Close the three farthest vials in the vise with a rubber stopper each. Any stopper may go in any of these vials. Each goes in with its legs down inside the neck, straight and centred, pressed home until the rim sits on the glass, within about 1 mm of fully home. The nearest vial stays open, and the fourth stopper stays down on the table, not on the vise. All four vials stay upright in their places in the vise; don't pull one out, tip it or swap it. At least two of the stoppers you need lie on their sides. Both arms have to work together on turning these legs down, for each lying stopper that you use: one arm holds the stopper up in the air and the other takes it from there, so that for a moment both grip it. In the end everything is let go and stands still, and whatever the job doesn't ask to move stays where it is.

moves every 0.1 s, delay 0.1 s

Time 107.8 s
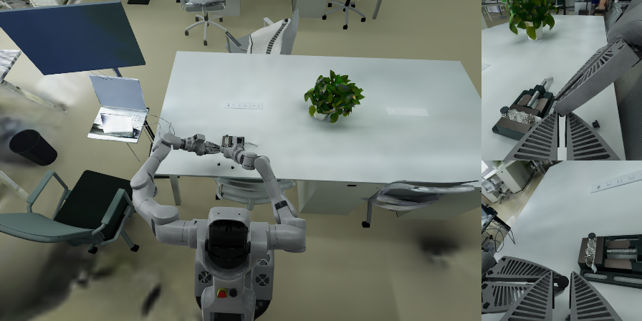C561 R474829452456566561589541520025e546793331 L473832451582555518522499402010e392748361

hold
R500500500500500500495
R500499500500500500495
R500499500500500500494
R500500500500500500494
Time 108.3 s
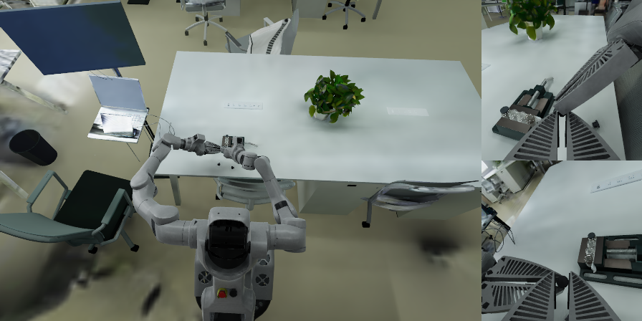C561 R474829452456566561589541520018e546793331 L473832451582555518522499402010e392748361

R500499500500500500494
R500499500500500500494
R500499500500500500495
R500500500500500500495
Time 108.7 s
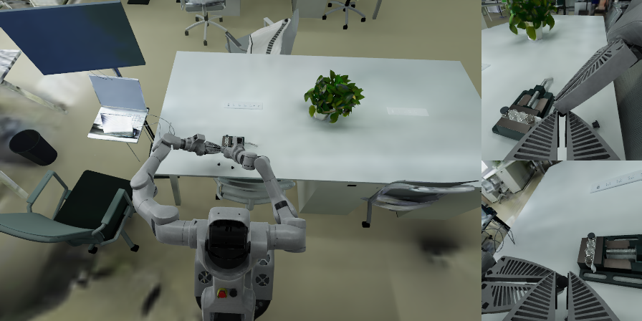C561 R474829452456566561589541520016e546793331 L473832451582555518522499402010e392748361

R500500500500500500507
hold
hold
hold
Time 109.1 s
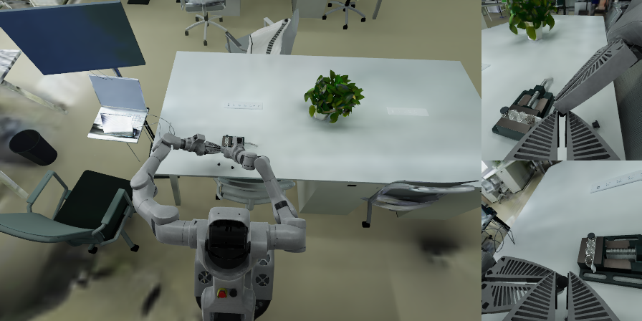C561 R474829452456566561589541520016e546793331 L473832451582555518522499402010e392748361

R500500500500500500504 L500500500500500500515
L500500500500500500515
L500500500500500500510
hold
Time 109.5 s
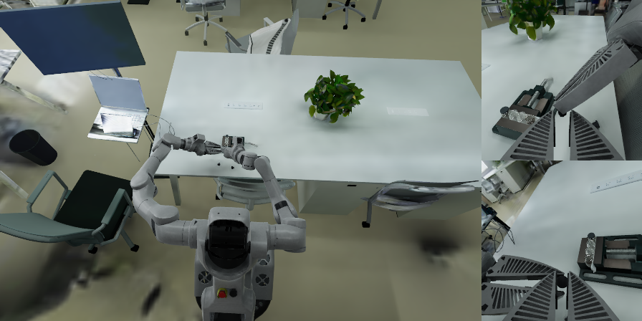C561 R474829452456566561589541520015e546793331 L473832451582555518522499402023e392748360

hold
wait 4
L486495496500501501500
L473489492501503502500
L479490496
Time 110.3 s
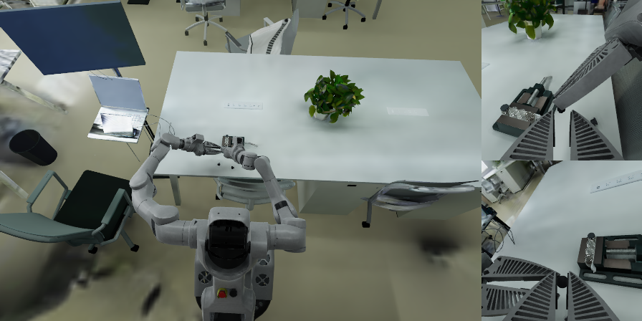C561 R474829452456566561589541520015e545793332 L470831450581556517521499402024e392747360

R503495508501501498500 L484495497503507505494
R506491515501501495500 L484499493505513509494
R505497527502502490500 L487498496507514509500
R502505534504503487500 L491498497507514509500
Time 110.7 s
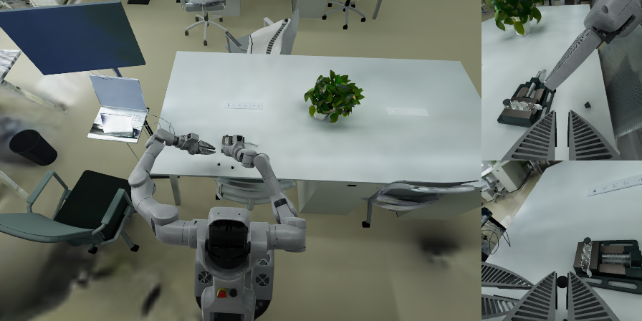C561 R476829457462569562592534519015e543790336 L461830447577563509506506400018e393743363

R500503527503503490500 L496499498504510506500
R501502528503503490500e477484516 L497498499504510506500
R501506534503503487500e472479519 L495502496505512508500
R494505523502502491500 L497499498505510506500
